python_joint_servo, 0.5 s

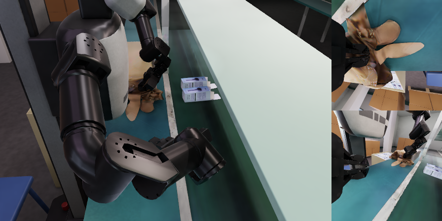R joints -55 -72 78 -117 -92 58 38, 175 -121 170, -42 78 -47, 39 -31 -87, 3. L joints -109 74 -158 -134 -12 49 -82, 121 427 83, -52 36 -78, -78 16 60, 1. Camera 181 -809 818, 6 81 -58, 100 -7 0
right.servo_j([-0.953, -1.265, 1.369, -2.041, -1.612, 1.012, 0.658])
right.gripper.move(0.003)
left.servo_j([-1.900, 1.289, -2.759, -2.337, -0.212, 0.847, -1.427])
left.gripper.move(0.001)

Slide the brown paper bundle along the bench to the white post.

left.servo_j([-1.929, 1.297, -2.798, -2.308, -0.238, 0.847, -1.447])
left.gripper.move(0.004)
